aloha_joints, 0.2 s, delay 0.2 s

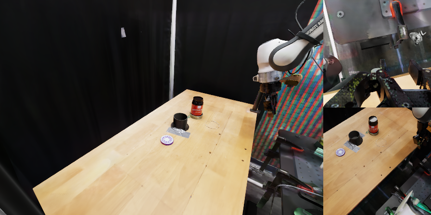R joints -11 -5 -12 -154 -6 129 -8, 284 -136 120, -35 6 -93, 18 98 -1, 40. Camera 363 662 460, 55 -69 -48, -78 -63 1
[-0.188, -0.089, -0.207, -2.680, -0.109, 2.253, -0.138, 0.46]

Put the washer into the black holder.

[-0.264, -0.066, -0.283, -2.714, -0.168, 2.271, -0.216, 0.46]
